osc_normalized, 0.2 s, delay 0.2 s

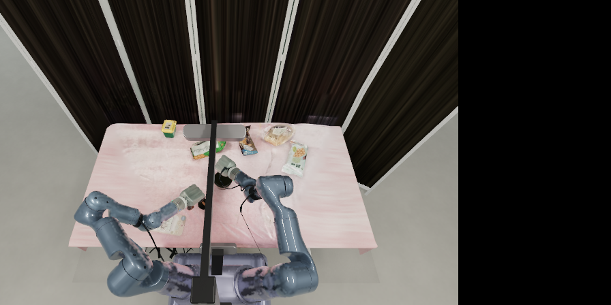R 515 -11 118, 0 0 -100, 55 84 0, 97, tips -36 58 141, -43 145 140, -42 70 87, -53 73 70, -68 73 59. L 361 126 81, -1 1 -100, 68 -73 -1, 27, tips -5 89 119, 10 113 142, 20 71 92, 35 74 76, 51 71 68. Camera -116 -31 1247, 55 1 -83, 4 -100 2

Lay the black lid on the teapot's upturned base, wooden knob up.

[-0.021, -0.156, 0.022, 0.000, 0.000, 0.000, -0.93, 0.000, 0.000, 0.000, 0.000, 0.000, 0.000, 0.000, 0.000, 0.000, 0.000, 0.000, 0.000, 0.000, 0.000, 0.000, 0.034, -0.043, -0.026, -0.004, 0.001, 0.005, 0.52, 0.000, 0.000, 0.000, 0.000, 0.000, 0.000, 0.000, 0.000, 0.000, 0.000, 0.000, 0.000, 0.000, 0.000, 0.000]
